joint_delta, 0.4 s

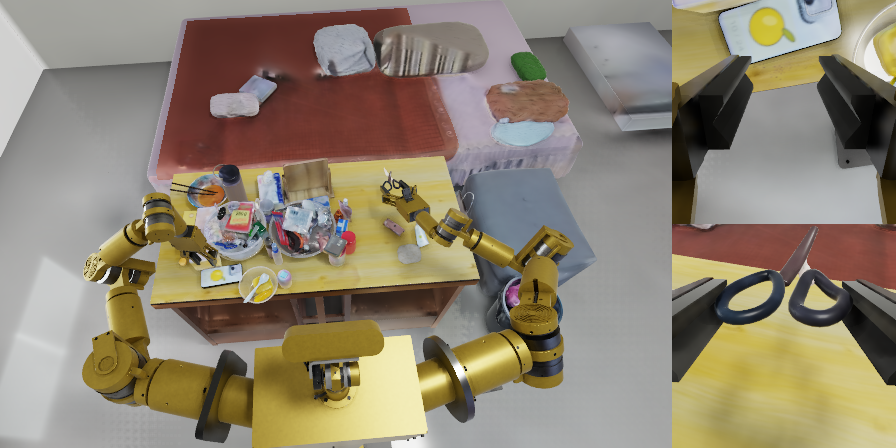R joints -45 44 42 -104 12 58 54, 702 -262 152, 88 23 -42, 26 -97 0, 64. L joints 5 52 -35 -103 -88 122 -67, 418 396 194, 7 -1 -100, -17 -99 0, 40. Camera -166 1 1322, 52 -3 -85, -8 -100 -1

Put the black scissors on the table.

R368532530635309334602488 L500500500500500500500501
